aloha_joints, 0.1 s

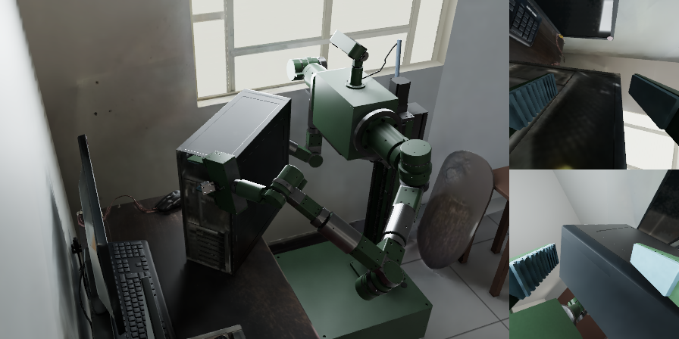R joints 94 -96 -79 -121 107 63 -6, 332 -160 313, 38 73 56, 66 21 -72, 86. L joints 9 46 -39 -91 -111 49 -70, 608 246 377, 44 -87 -21, 16 -16 97, 85. Camera 871 1411 1201, -28 -78 -56, -94 34 0
[0.149, 0.794, -0.672, -1.586, -1.944, 0.856, -1.228, 0.99, 1.638, -1.678, -1.382, -2.104, 1.868, 1.097, -0.113, 1.00]

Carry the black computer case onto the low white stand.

[0.147, 0.794, -0.678, -1.577, -1.946, 0.864, -1.206, 1.00, 1.590, -1.686, -1.376, -2.095, 1.899, 1.111, -0.141, 1.00]
